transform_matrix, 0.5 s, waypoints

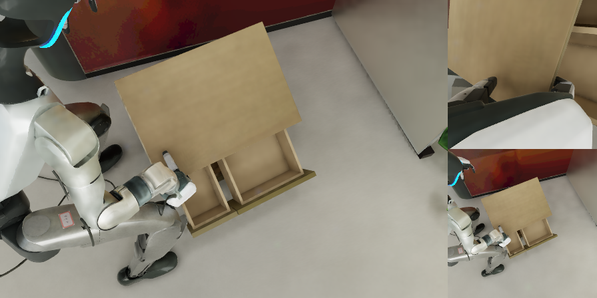R 188 -135 333, 57 74 -35, 5 -46 -89, 89, tips -14 85 182, -10 187 174, -18 119 111, -38 113 100, -60 114 95. L 312 286 542, -14 -22 -97, 97 17 -18, 98, tips -3 71 183, -7 187 180, 3 113 110, 24 115 104, 44 119 101. Camera -76 -529 1346, 34 28 -90, 61 -79 -1
right matrix: 0.817 0.051 0.575 0.188 -0.491 -0.461 0.739 -0.135 0.302 -0.886 -0.351 0.333; gripper: 0.089; thumb: -0.014 0.085 0.182; index: -0.010 0.187 0.174; middle: -0.018 0.119 0.111; ring: -0.038 0.113 0.100; little: -0.060 0.114 0.095
left matrix: -0.201 0.969 -0.141 0.312 0.962 0.168 -0.216 0.286 -0.186 -0.179 -0.966 0.542; gripper: 0.098; thumb: -0.003 0.071 0.183; index: -0.007 0.187 0.180; middle: 0.003 0.113 0.110; ring: 0.024 0.115 0.104; little: 0.044 0.119 0.101

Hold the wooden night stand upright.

right matrix: 0.780 0.184 0.598 0.218 -0.487 -0.422 0.765 -0.109 0.393 -0.888 -0.239 0.380; gripper: 0.088; thumb: -0.014 0.085 0.181; index: -0.010 0.186 0.174
left gripper: 0.099; index: -0.007 0.188 0.180
